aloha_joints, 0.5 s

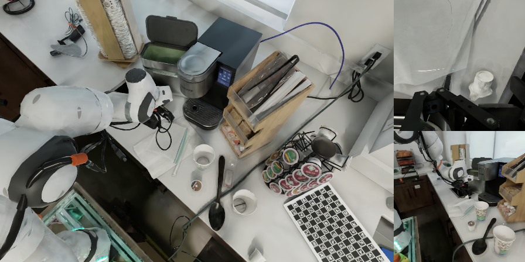R joints 5 20 10 -124 -14 153 18, 581 160 320, 16 -1 -99, -13 99 -3, 84. Camera 298 -288 1166, 35 28 -89, 63 -77 0
[0.095, 0.348, 0.172, -2.166, -0.251, 2.664, 0.318, 1.00]

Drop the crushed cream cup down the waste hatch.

[0.102, 0.360, 0.166, -2.158, -0.253, 2.680, 0.321, 0.53]
